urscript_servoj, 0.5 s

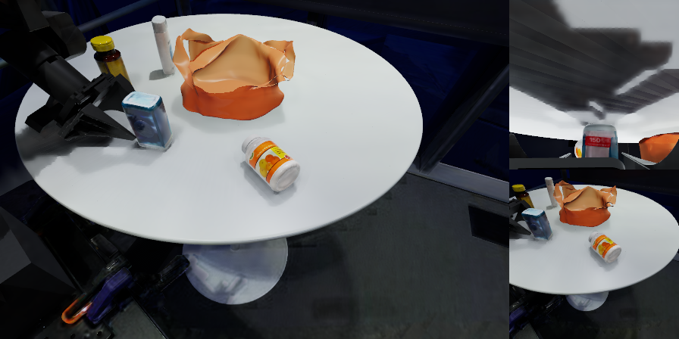R joints 33 105 50 -43 42 -81, 289 12 43, 28 -61 -74, 90 44 -2, 55. Camera 149 -347 312, 53 40 -75, 64 -77 3
servoj([0.5717, 1.8243, 0.8768, -0.7544, 0.7352, -1.4127])
rq_move(64)

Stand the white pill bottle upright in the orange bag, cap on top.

servoj([0.5856, 1.7112, 1.2420, -1.2239, 0.5364, -1.2363])
rq_move(0)
